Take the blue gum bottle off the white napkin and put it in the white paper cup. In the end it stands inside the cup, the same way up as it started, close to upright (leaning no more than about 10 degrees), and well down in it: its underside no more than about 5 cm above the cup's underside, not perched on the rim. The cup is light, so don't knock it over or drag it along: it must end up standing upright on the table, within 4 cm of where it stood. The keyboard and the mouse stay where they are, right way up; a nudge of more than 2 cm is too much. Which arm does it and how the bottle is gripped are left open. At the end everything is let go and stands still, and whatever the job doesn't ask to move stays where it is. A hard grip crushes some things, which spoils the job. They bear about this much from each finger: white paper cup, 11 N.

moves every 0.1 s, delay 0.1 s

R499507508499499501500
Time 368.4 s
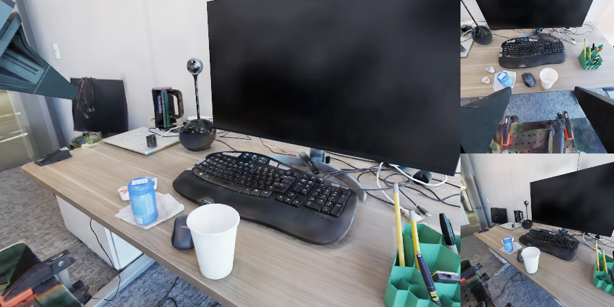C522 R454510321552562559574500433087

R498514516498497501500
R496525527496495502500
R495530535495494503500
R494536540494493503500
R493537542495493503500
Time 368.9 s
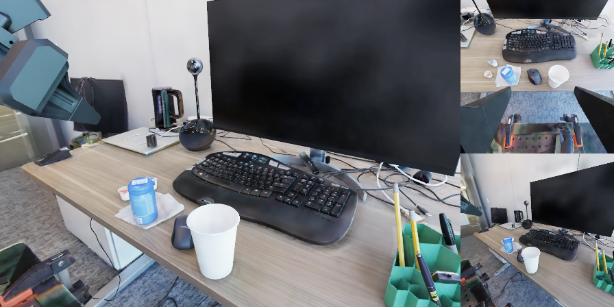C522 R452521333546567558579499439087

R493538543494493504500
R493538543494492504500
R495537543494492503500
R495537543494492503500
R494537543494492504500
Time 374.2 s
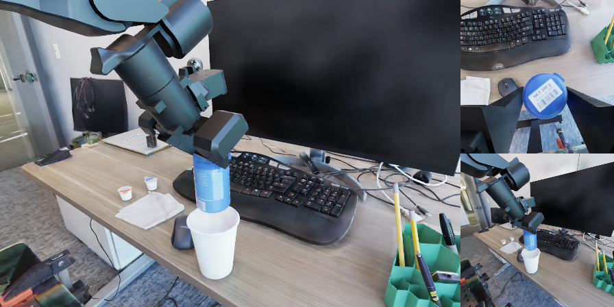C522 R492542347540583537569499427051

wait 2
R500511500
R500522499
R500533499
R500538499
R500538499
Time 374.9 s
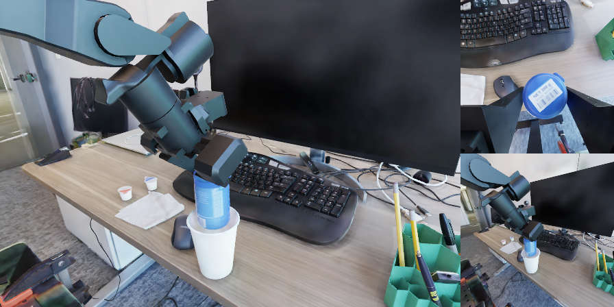C522 R491554347540583537569499427051

R500537499
R500529499
R500520500
R500513500
R500510500
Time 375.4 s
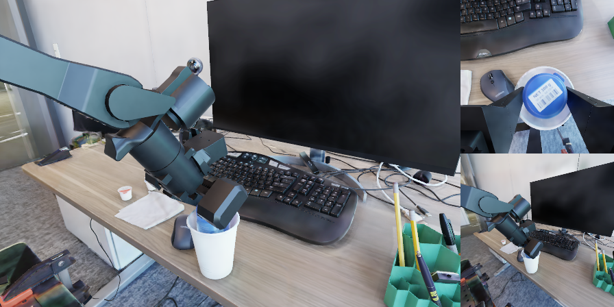C522 R491567346541583538569499427051

R500506500
hold
hold
hold
R500500499500500500514
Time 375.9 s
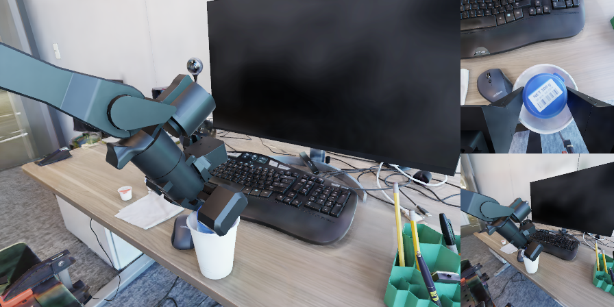C522 R491568346541583537569499427051

R500500499501500500506
hold
hold
hold
hold
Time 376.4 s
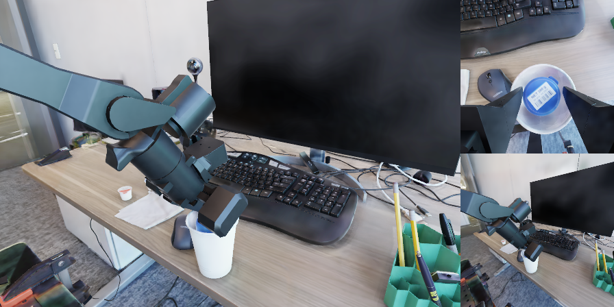C522 R491568346540583538569500427055

hold
R500490500
R500481500
R497469497
R493464493
R488463488500500499531
R485465485500500499531
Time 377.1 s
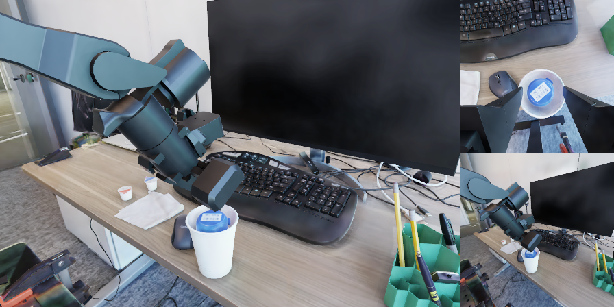C522 R489555344541583538569500427062

R486472486500500500517
R488479488
R493489494
R498497498
hold
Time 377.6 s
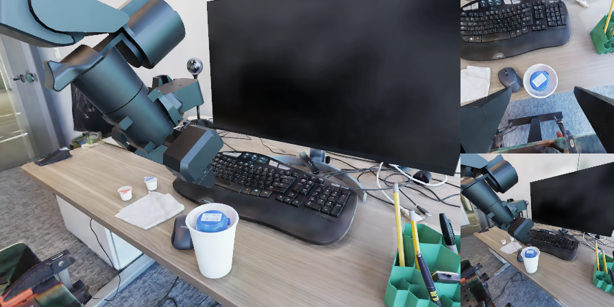C522 R484544339541583539569500427086

hold
hold
hold
hold
hold
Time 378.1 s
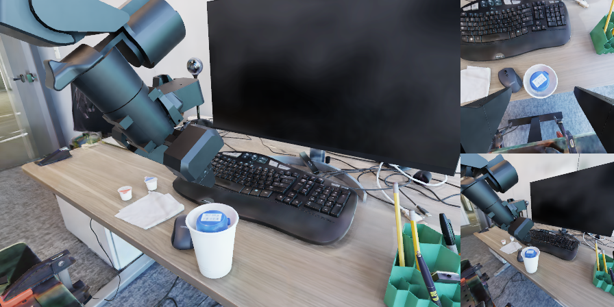C522 R484544339541583539569500427086

hold
hold
hold
hold
hold
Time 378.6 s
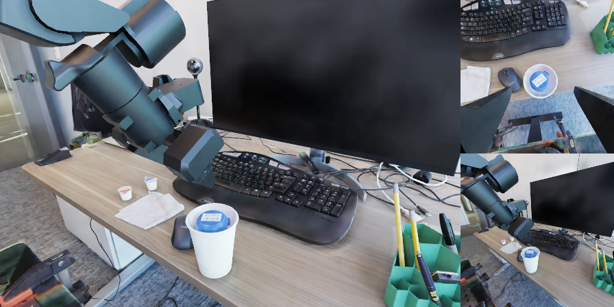C522 R484544339541583539569500427086

hold
hold
hold
hold
hold
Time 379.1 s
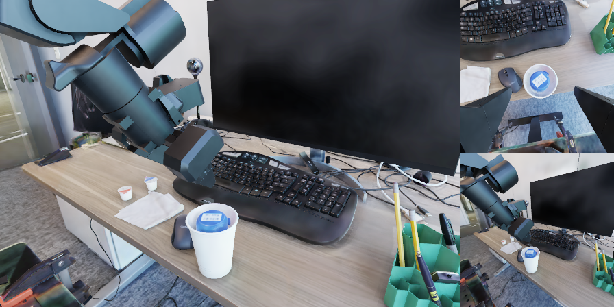C522 R484544339541583539569500427086

done
